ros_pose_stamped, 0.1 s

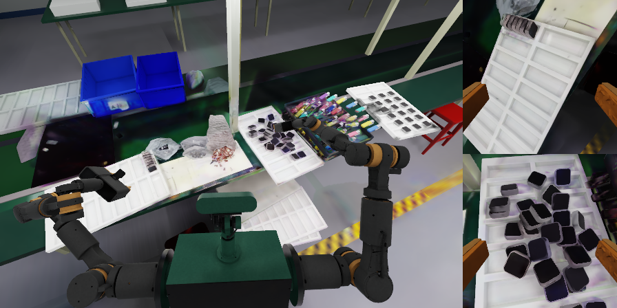R 709 -313 203, 67 16 -73, 26 -97 2, 72. L 349 426 276, 56 0 -83, -55 -75 -37, 72. Camera -97 -4 1001, 62 -2 -79, -4 -100 0
right_pose: {position: {x: 0.7092, y: -0.3128, z: 0.2032}, orientation: {x: -0.921, y: -0.127, z: -0.367, w: 0.038}}
right_gripper: {position: 0.0720}
left_pose: {position: {x: 0.3487, y: 0.4256, z: 0.2759}, orientation: {x: -0.894, y: 0.340, z: -0.274, w: 0.102}}
left_gripper: {position: 0.0720}

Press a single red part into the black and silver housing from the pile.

right_pose: {position: {x: 0.7215, y: -0.2966, z: 0.1669}, orientation: {x: -0.910, y: -0.272, z: -0.312, w: -0.006}}
left_pose: {position: {x: 0.3487, y: 0.4253, z: 0.2759}, orientation: {x: -0.894, y: 0.340, z: -0.274, w: 0.101}}
